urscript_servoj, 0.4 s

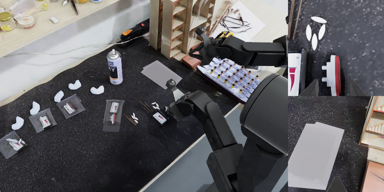R joints -23 32 51 -108 -33 -38 43, 465 -141 128, 79 20 -58, 24 -97 0, 0. L joints -2 3 -27 100 -7 23 -63, 376 56 26, 60 -4 -80, -5 -100 1, 31. Camera -66 626 920, 48 -45 -75, -69 -72 0
servoj([-0.3989, 0.5579, 0.8903, -1.8786, -0.5802, -0.6552, 0.7453]) # right
rq_move(255) # right
servoj([-0.0342, 0.0567, -0.4629, 1.7389, -0.1281, 0.4080, -1.1050]) # left
rq_move(177) # left

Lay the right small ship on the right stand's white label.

servoj([-0.0072, 0.0213, -0.5016, 1.6943, -0.0804, 0.4568, -1.0817]) # left
rq_move(176) # left
